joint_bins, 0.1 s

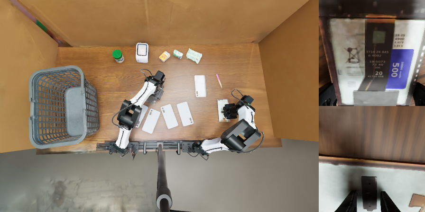R joints -42 110 64 -46 -2 42, 245 -468 18, 3 1 -100, -100 -9 -3, 24. L joints -28 133 101 -59 -1 -3, 381 42 15, -2 2 -100, -47 -88 -1, 76. Camera 141 1 1019, 15 0 -99, 0 -100 0

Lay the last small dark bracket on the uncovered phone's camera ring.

128 128 128 128 128 128 64 128 128 127 128 128 128 186
